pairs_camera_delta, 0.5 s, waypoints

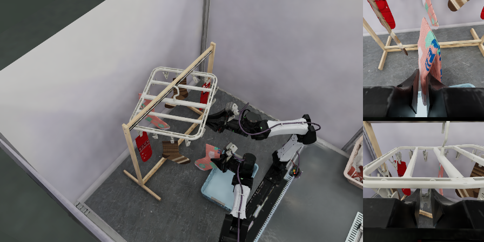R 107 -8 1341, -93 -36 0, 31 -78 54, 19. L 157 182 1457, -78 -43 46, 63 -60 50, 11. Camera 1563, 0 -56 -83

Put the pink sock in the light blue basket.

R: position x=+29 y=-35 z=+16 rotation rx=-1.4 ry=-13.0 rz=-18.8 grip=-3 | L: position x=+51 y=+46 z=-28 rotation rx=-16.2 ry=+6.6 rz=-5.1 grip=-11
